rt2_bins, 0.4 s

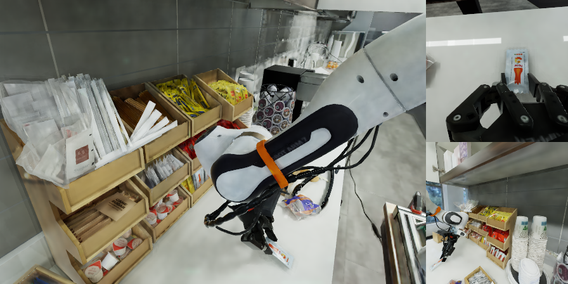R 424 197 34, -56 -11 -82, -1 99 -13, 39. Camera 371 656 557, 41 -78 -47, -87 -49 5

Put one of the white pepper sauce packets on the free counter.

0 128 128 128 129 129 128 255
